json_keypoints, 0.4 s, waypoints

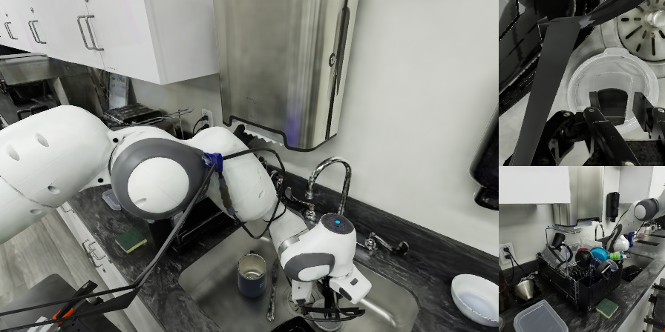R 547 -422 -121, 4 -7 -100, 92 38 1, 39. Camera 77 -467 618, 73 47 -50, 53 -85 -3
{"arm": {"points": [542.5, -414.2, -1.5, 519.5, -433.4, -121.4, 574.0, -410.7, -120.9]}}

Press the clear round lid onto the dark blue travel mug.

{"arm": {"points": [542.5, -414.6, -2.8, 516.5, -435.1, -121.9, 571.6, -413.2, -122.9]}}
